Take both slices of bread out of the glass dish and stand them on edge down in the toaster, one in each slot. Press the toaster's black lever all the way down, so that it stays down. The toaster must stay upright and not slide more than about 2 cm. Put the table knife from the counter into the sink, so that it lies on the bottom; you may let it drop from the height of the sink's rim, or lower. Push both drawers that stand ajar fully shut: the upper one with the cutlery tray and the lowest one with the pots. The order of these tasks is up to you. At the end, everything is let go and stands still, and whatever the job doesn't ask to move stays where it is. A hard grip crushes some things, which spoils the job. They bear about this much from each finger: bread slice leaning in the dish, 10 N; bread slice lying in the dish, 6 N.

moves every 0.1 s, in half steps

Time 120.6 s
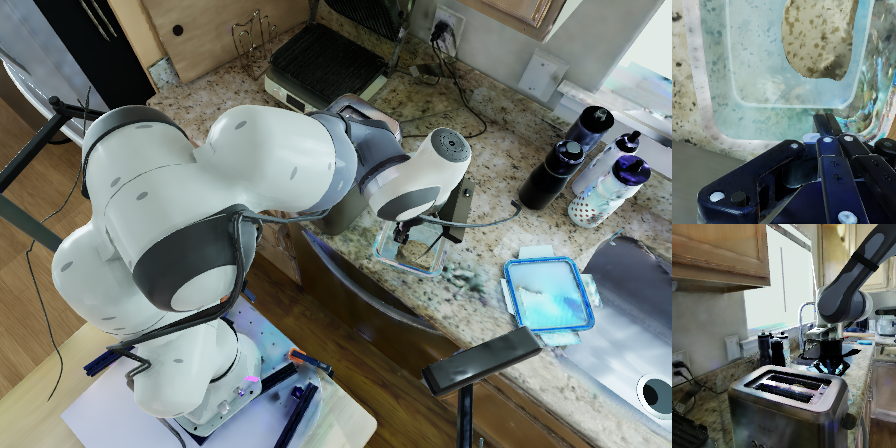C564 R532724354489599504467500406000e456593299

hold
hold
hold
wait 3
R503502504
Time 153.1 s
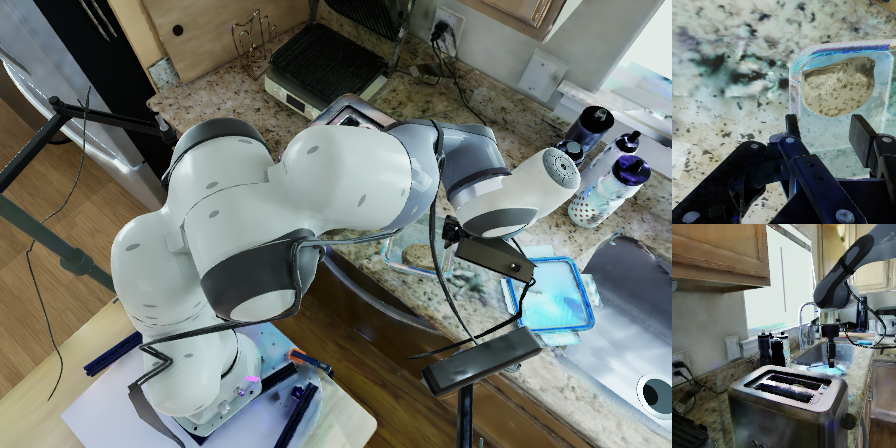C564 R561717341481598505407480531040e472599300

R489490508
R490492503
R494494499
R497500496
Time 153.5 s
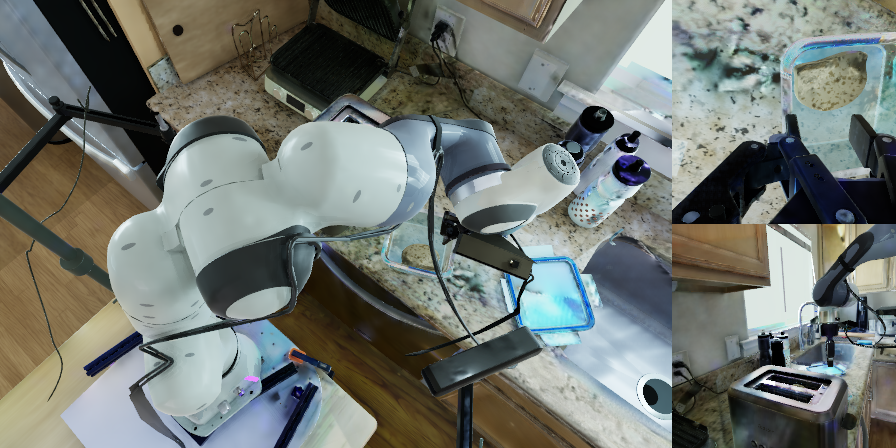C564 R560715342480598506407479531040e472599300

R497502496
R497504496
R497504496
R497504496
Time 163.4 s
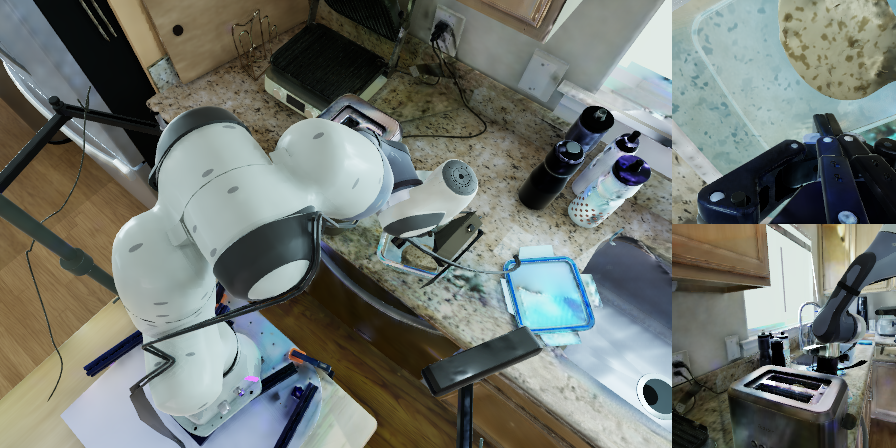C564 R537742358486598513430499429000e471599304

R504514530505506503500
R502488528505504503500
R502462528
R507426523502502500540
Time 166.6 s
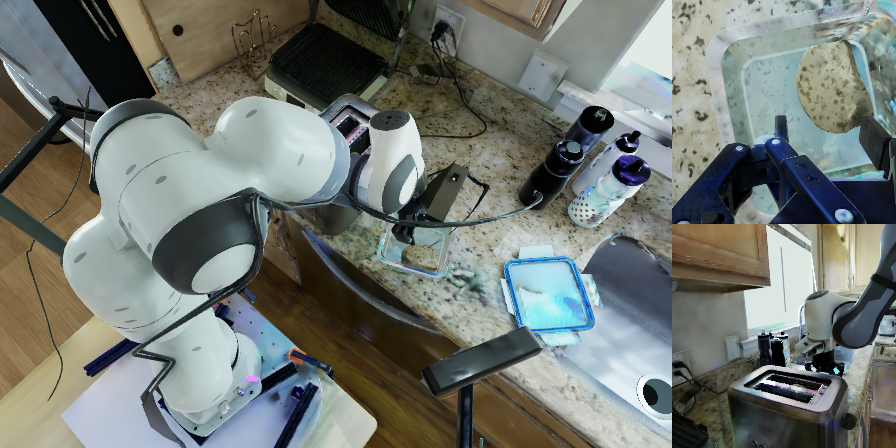C564 R543727355526595485451499413047e457594303

R465496485510484543460
R461492479511480549461
R457492480514480553471
R458490486514478555486
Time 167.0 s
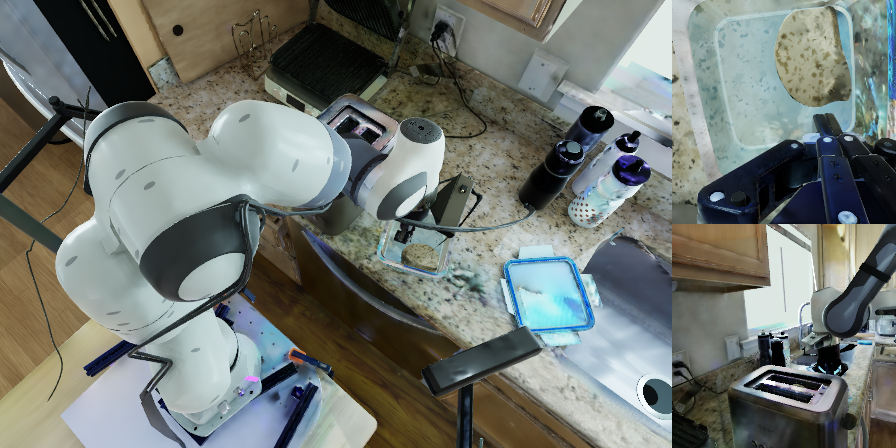C564 R537727351505599491458494410000e456593301

R460490492516478554500
R467502499515480548500
R475516506514484542500
R483550510512488531500
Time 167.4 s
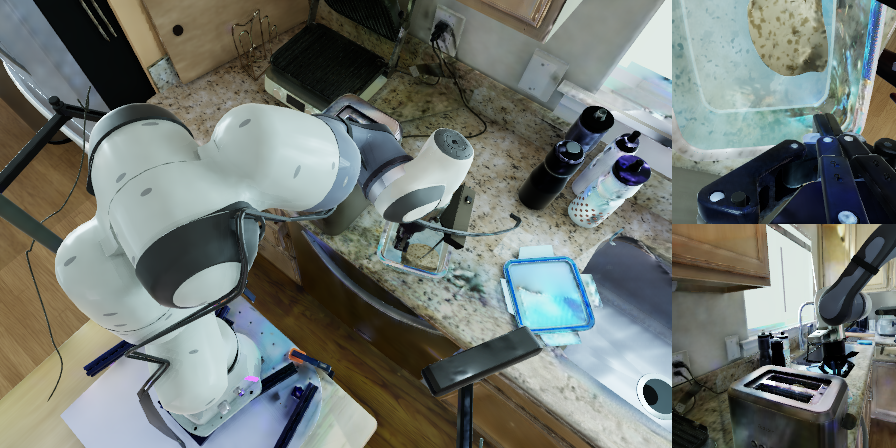C564 R531726347486599495466490406000e457594300

R492580515509492523500
R498604516508494517500
R505586520510496513500
R509572519510496511500
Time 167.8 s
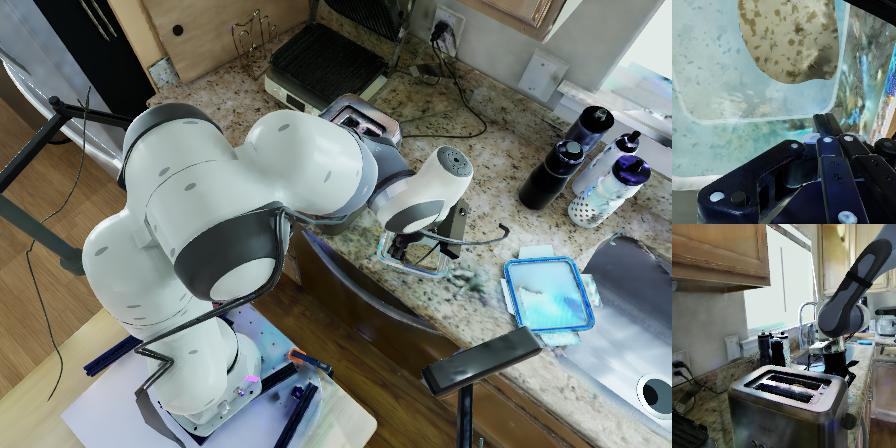C564 R529736347481598495468489406000e463596303

R511554519509496509500
R517538518509496507500
R521528517509496507500
R524522515507496507500
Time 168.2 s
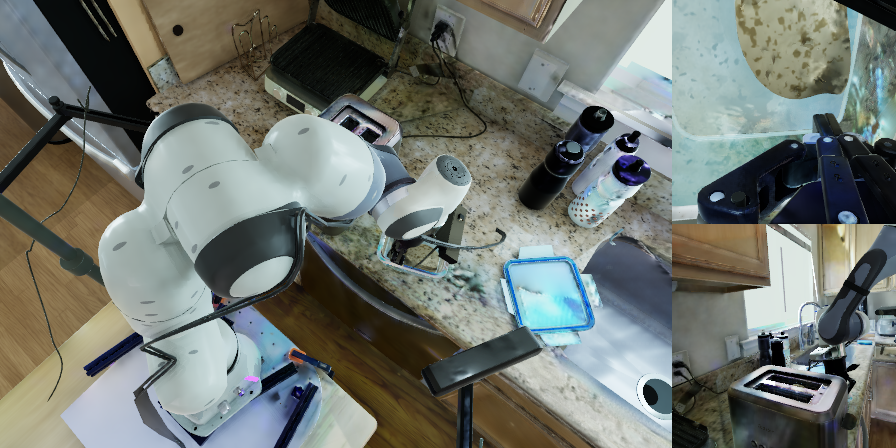C564 R530742347480598495468489406000e467598304

R526518512507496507500
R526516512507496507500
R524516513507496507500
R520516515507500507500
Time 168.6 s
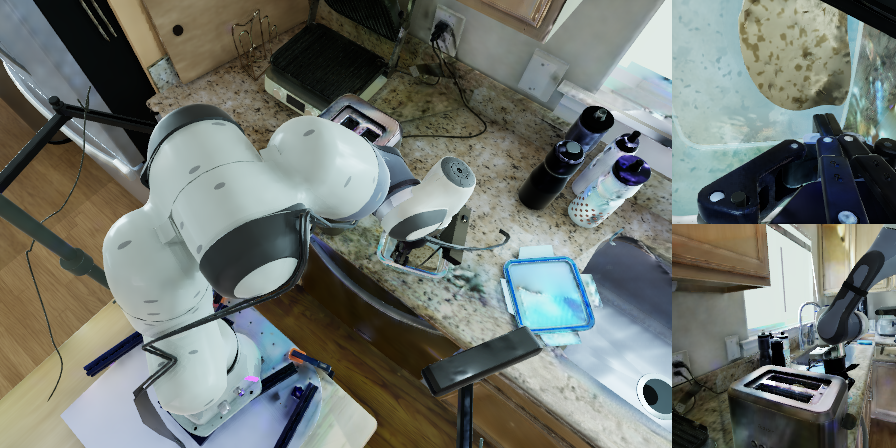C564 R532742346481598496468489406000e469598304

R519516518507502507500
R518516528507512507500
R520516538507520507500
R521516546507532507500
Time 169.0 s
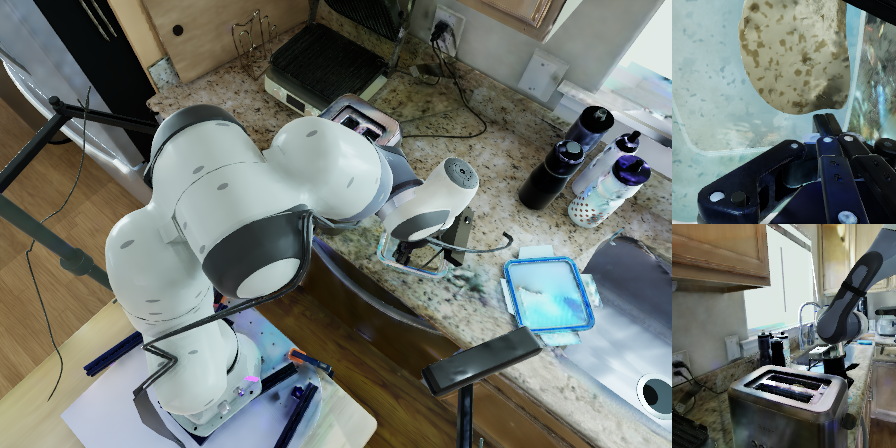C564 R533742347480598497463490408000e469599304

R524516553507538507500
R525516559507542507500
R525516563507544505500
R525516563507542505500
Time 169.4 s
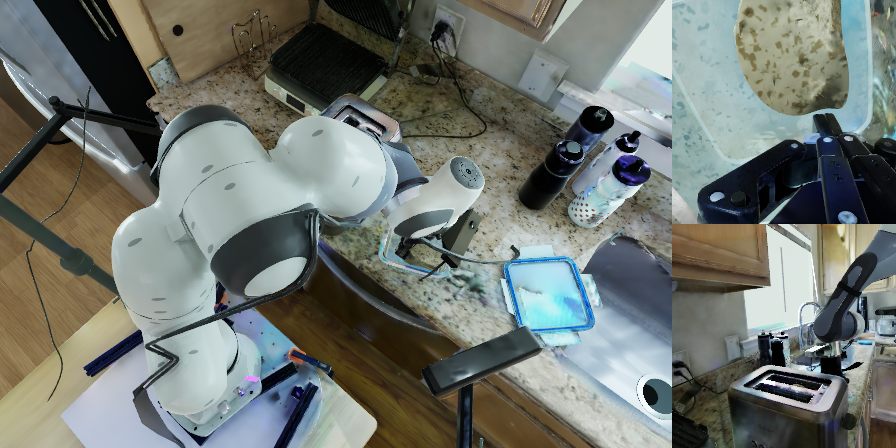C564 R535742351480598501445490417000e471600305

R523518561507540505500
R522518553507532505500
R519518548507526505500
R516516538507518505500
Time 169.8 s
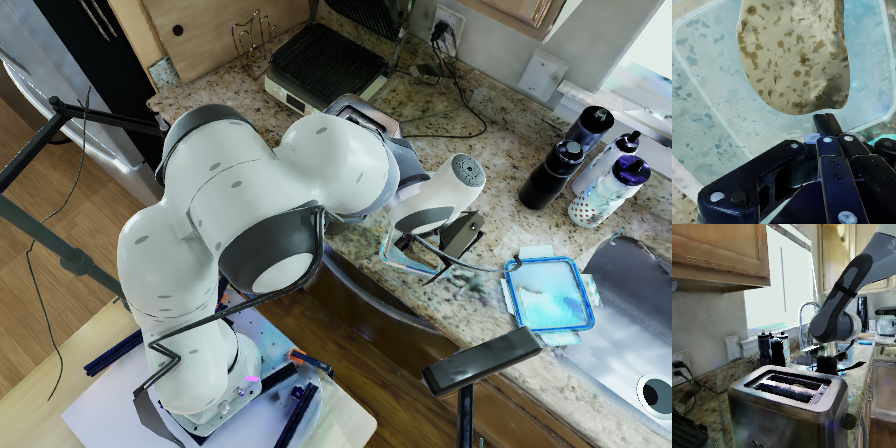C564 R537742355481598504434491425000e472601306

R513516533507512507500
R503512532507506507500
R495510533507504505500
R493484533507504505500
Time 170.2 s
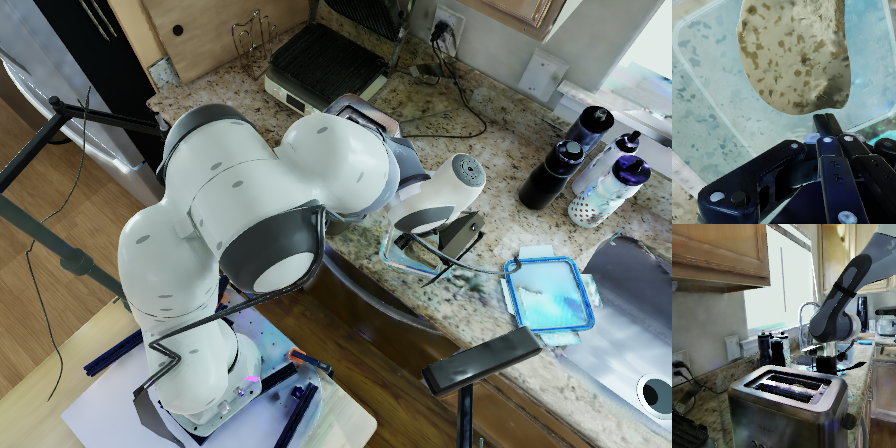C564 R537742356481598505432491427000e472600306

R492458531507504505500
R498420527505502503540
R503390522502500500540
R508406513496492488540
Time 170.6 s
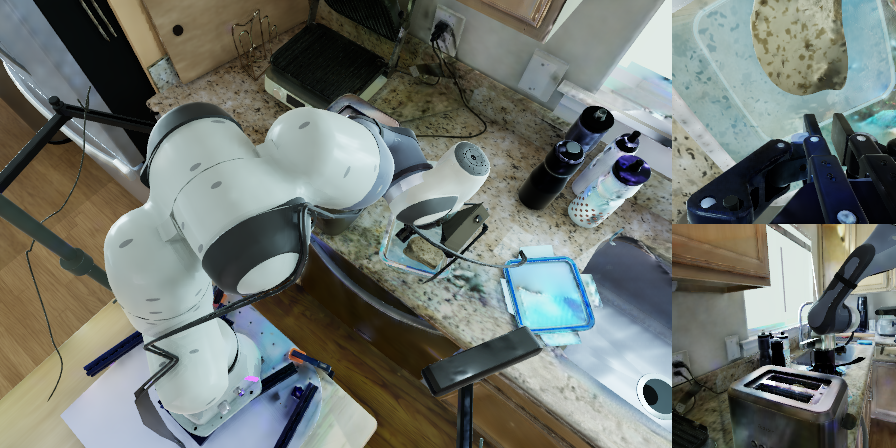C564 R538733358484598506431493428020e468598305

R511436505489484477540
R508472499484480470540
R503498495481478466534
R500508498487484478522
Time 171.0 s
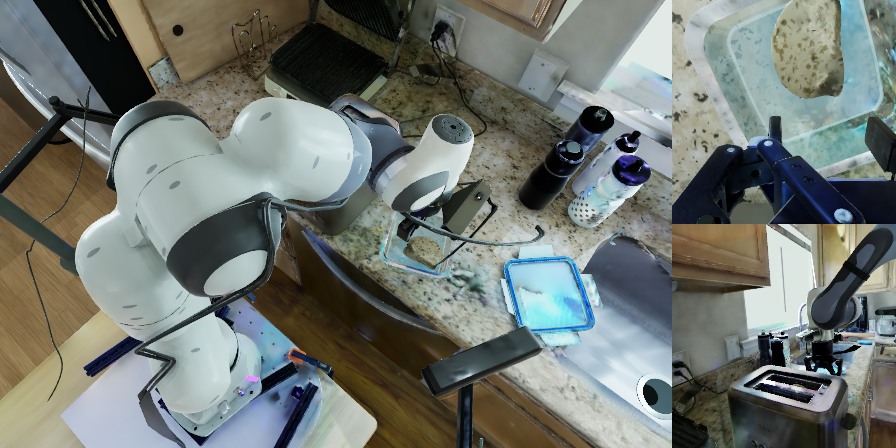C564 R541727357500600496438497422067e461595303

R501508496489486477510
R509504493486484476500
R511500492489486477500
R507500493489486477500
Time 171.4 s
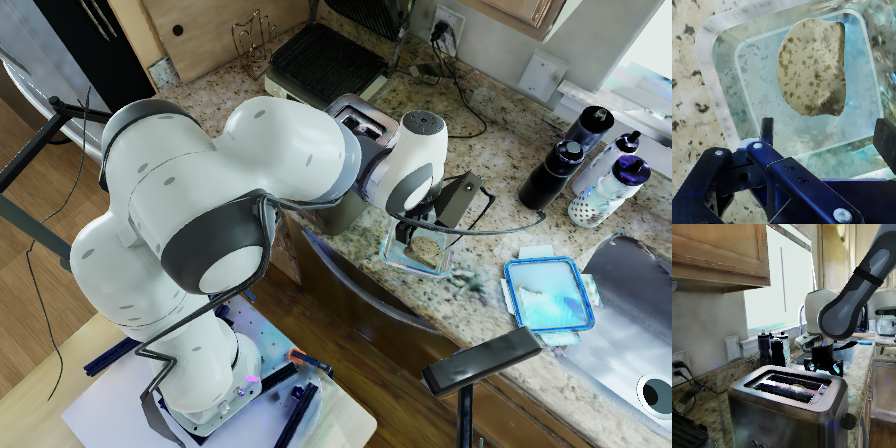C564 R543727356513599489444499417072e459595303

R509498493486484474500
R507498493489488479500
R499498496494492489500
hold
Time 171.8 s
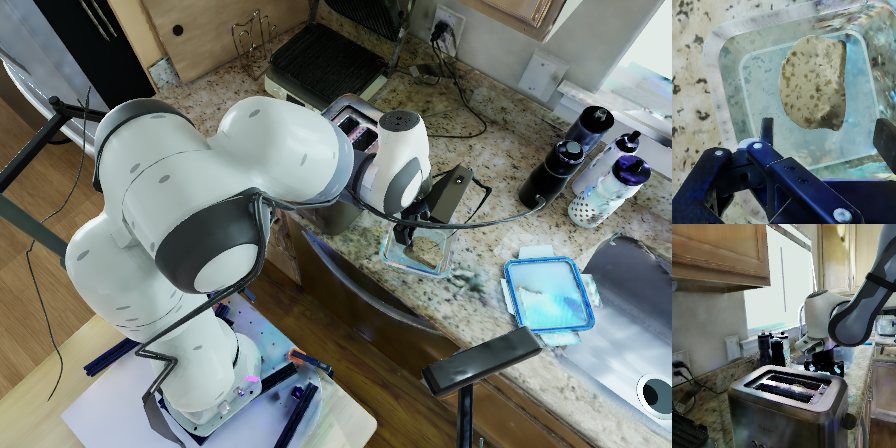C564 R544727355524596485449500414072e458594303

hold
hold
hold
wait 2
R507518495499496496500
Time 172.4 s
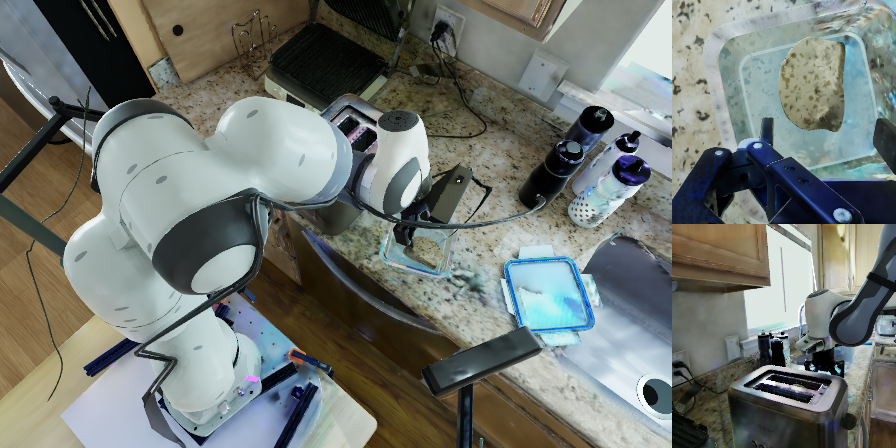C564 R544727355524596485449500414072e457594303

R515534490497494494500
R520550487497494492500
R521558491499496494500
R520558497499498496500
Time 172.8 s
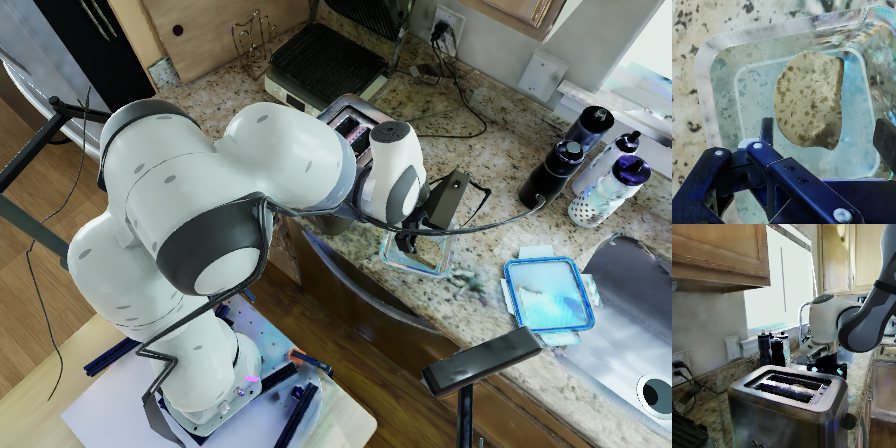C564 R546731352530594485453501412072e459595303

R518556501
R517550504
R517544506
R519538507
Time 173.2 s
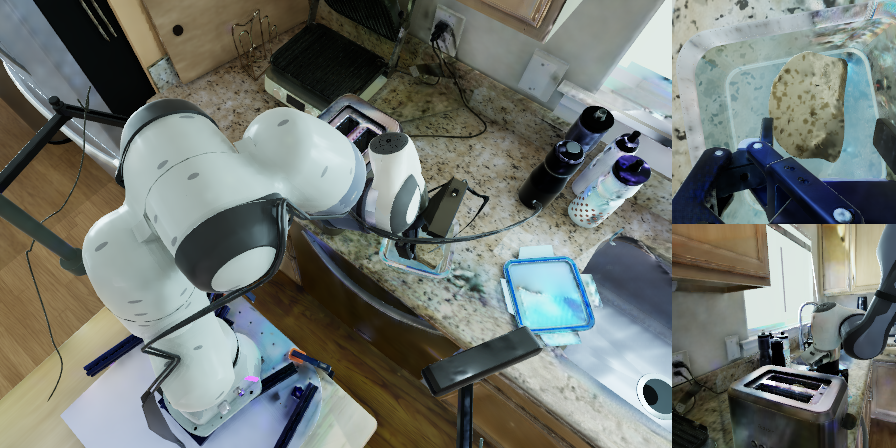C564 R546736351531594485454501411072e463596305

R522536509
R522534509
R522532511
R522530511
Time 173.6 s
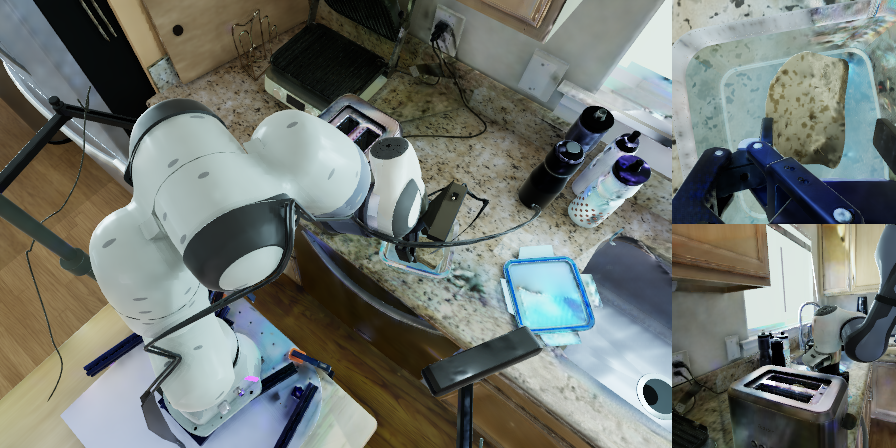C564 R547738350531594485454501411072e465597305

R522526513
R522524513
R520520513
R520520513
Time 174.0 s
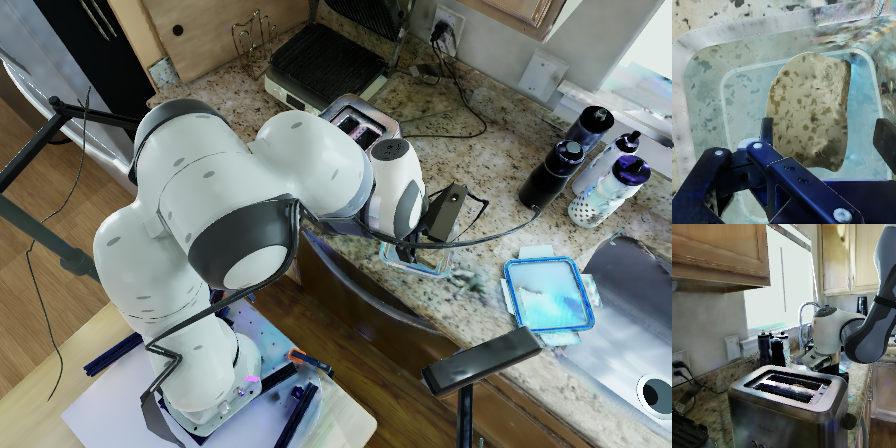C564 R547739350531594485454501411072e466598306

R518518512
R518518512
R518518510
R513514508
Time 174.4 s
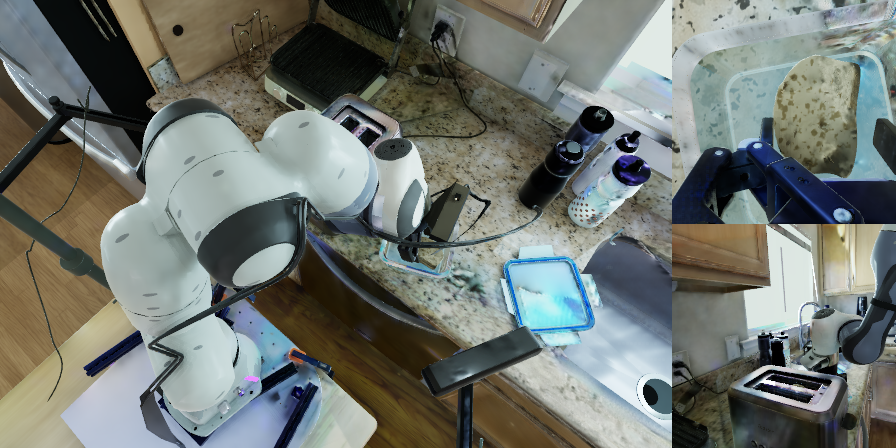C564 R549741351531594485453501412072e467599307

R507510505
hold
R498496500
R498492498
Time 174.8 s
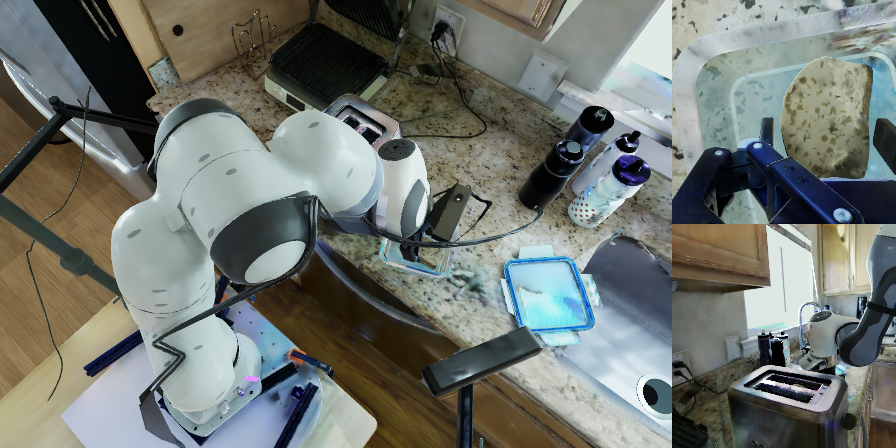C564 R550742352530594485453501412072e469600308

R497492496
R497492496
R495492497
R495492497
R495492497
R495492497
R495494497
R493496495
R493500495
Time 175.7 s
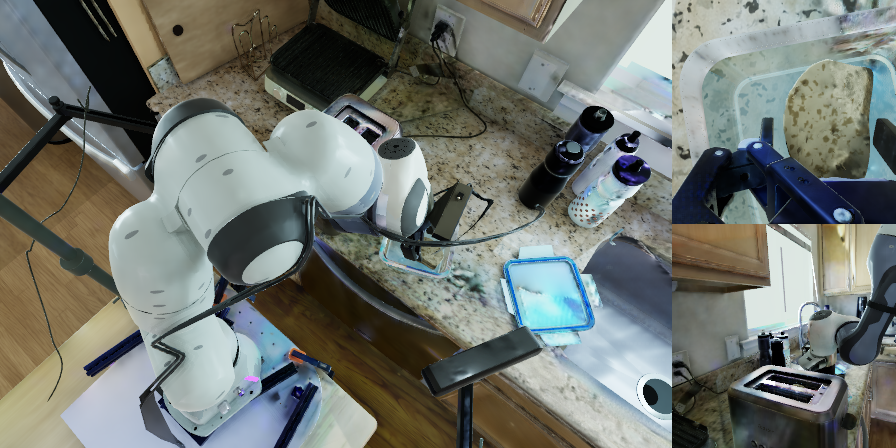C564 R550741352531594485453502412072e469600308

R493500495
R495500495
R497500496
hold
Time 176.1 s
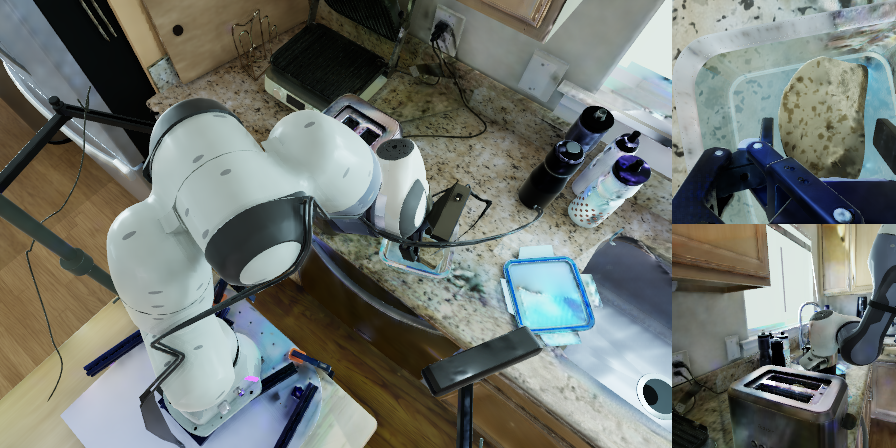C564 R549741352530594485453501412072e468599308

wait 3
R502504498
R502508498
R504514497
R506518497
R508522499
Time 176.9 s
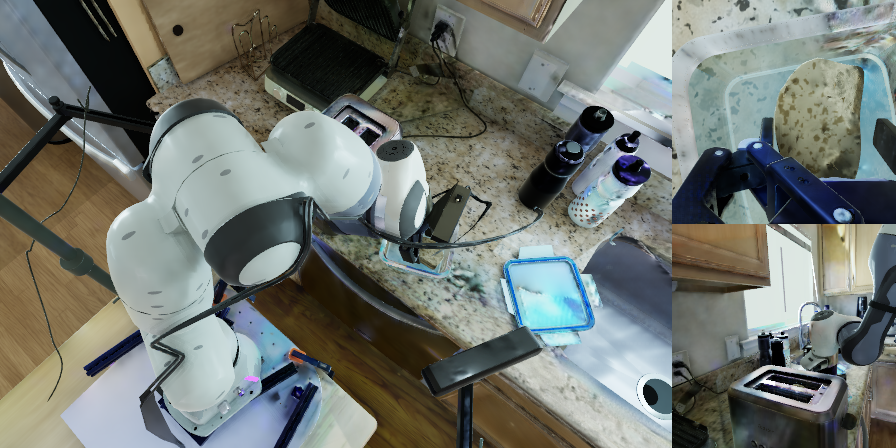C564 R549741350530594485453501412072e468599307

R508526501
R509528505
R507530507
R507528509
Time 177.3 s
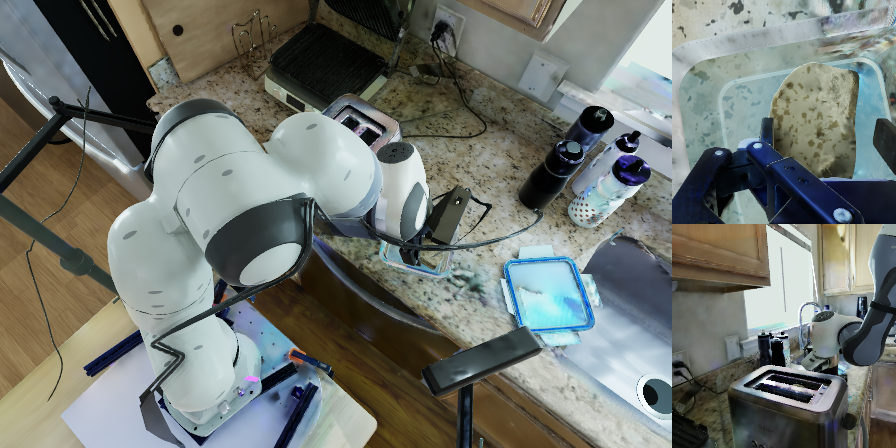C564 R549742349531594484453500412072e469599307

R508526511
R510524513
R510524513
R510524513502500500495
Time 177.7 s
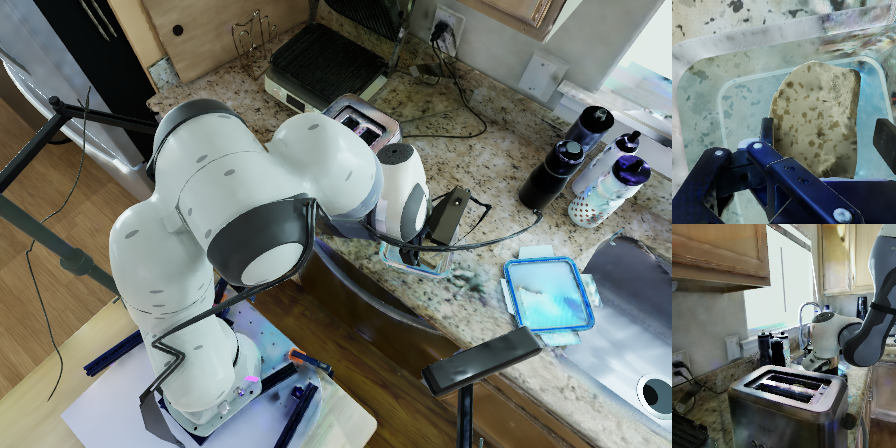C564 R549743350531594484453501412072e469600308

R510522511502500500495
R509518509
R507516503
R502514502
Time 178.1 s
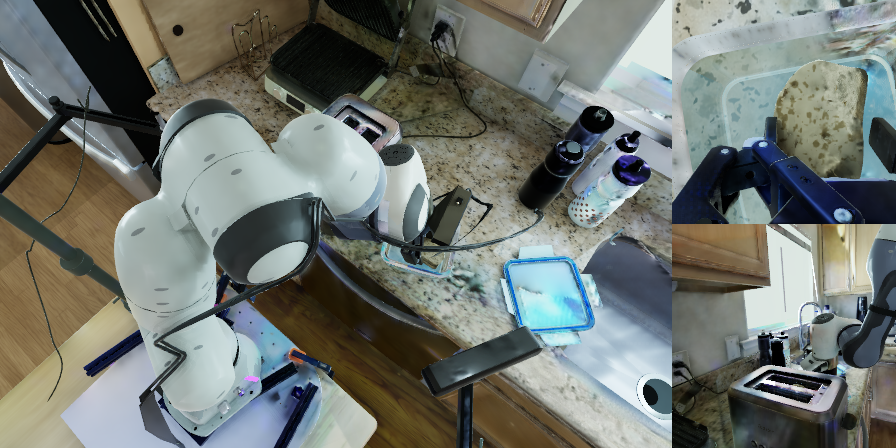C564 R551744351531594485453502412067e471601308

R500514500
R496512501
R496512499
R494512499
R494512499
R494512499
R494512499
R494512499
R494512499
R494512499
R494512499
R494512499
R494512499
R493512497
R493512497
R493512497
R493512497
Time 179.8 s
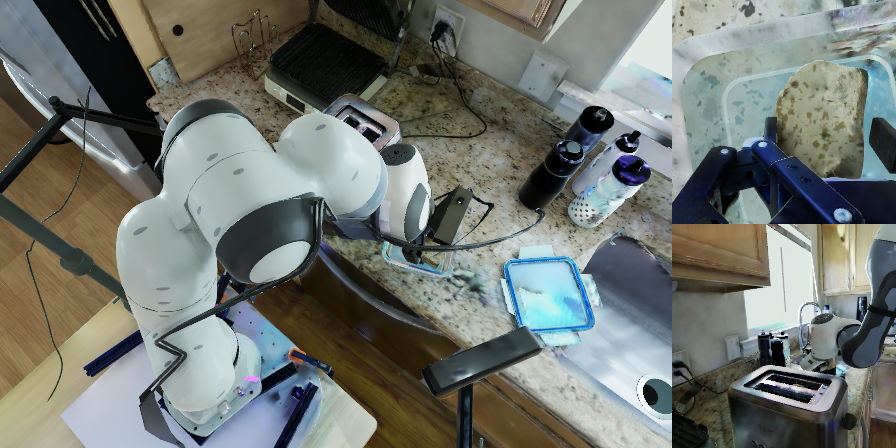C564 R551744351532594485453502412067e471601309

R493512497
R493512497
R496504501
R502490502
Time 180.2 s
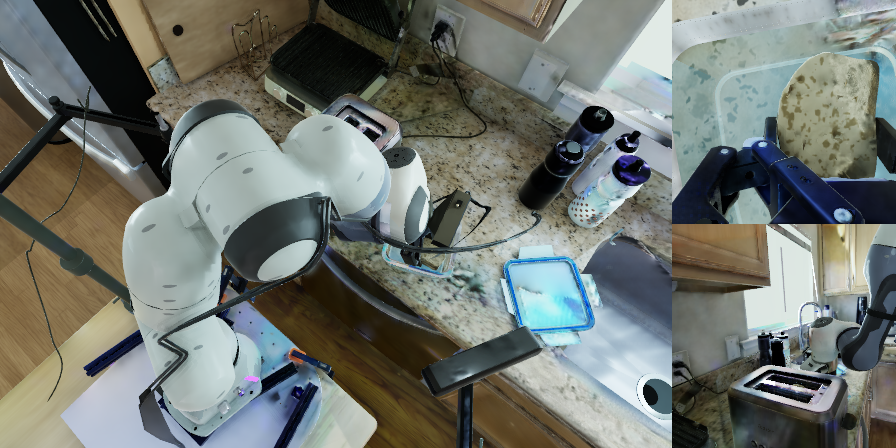C564 R550747351530594485453501412067e473602310

R500490500
R500490500
R500490500500500498505
R500490500500500498505
R500490500
